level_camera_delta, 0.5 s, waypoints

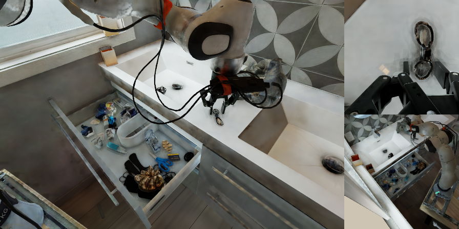R 144 420 456, 0 100 -1, -100 0 -6, 38. Camera 434, -3 69 73, 100 5 0

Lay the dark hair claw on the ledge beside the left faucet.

R489464510500500500506
